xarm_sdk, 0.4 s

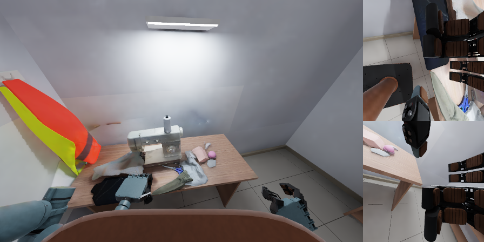R 272 -423 178, 80 0 -60, 2 100 3, 70, tips -75 -65 114, -91 -147 119, -68 -160 116, -14 -82 62, 5 -92 53. L 293 187 102, -17 -4 -98, 93 32 -18, 70, tips -74 69 111, -87 150 115, -64 163 113, -12 82 61, 8 92 54. Base. Camera 54 0 711, 84 0 -55, 0 -100 -1
right.set_servo_cartesian([271.7, -422.9, 178.4, 177.0, 52.8, 176.3])
right.set_gripper_position(413)
right.move_thumb(-74.5, -65.1, 114.2)
right.move_index(-91.3, -146.9, 118.9)
right.move_middle(-68.3, -159.6, 115.9)
right.move_ring(-14.1, -81.6, 61.7)
right.move_little(5.4, -91.9, 52.7)
left.set_servo_cartesian([293.3, 187.4, 101.6, -169.7, -0.9, 108.9])
left.set_gripper_position(404)
left.move_thumb(-74.1, 69.4, 111.1)
left.move_index(-87.1, 150.2, 115.5)
left.move_middle(-63.9, 162.7, 113.3)
left.move_ring(-12.1, 82.3, 60.7)
left.move_little(8.3, 92.0, 53.8)
base.move(0.0, 0.0, 0.0)

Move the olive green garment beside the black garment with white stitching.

right.set_servo_cartesian([271.7, -423.1, 178.3, 177.0, 52.8, 176.3])
right.set_gripper_position(426)
right.move_thumb(-74.5, -65.3, 114.2)
right.move_index(-91.0, -146.4, 119.0)
right.move_middle(-68.0, -159.1, 115.9)
right.move_little(5.4, -92.0, 52.8)
left.set_servo_cartesian([293.5, 187.5, 101.6, -169.7, -0.9, 109.0])
left.set_gripper_position(420)
left.move_index(-87.0, 150.0, 115.5)
left.move_middle(-63.6, 162.1, 113.3)
left.move_ring(-12.1, 82.4, 61.0)
left.move_little(8.3, 91.9, 53.8)
base.move(20.0, -2.1, -0.7)
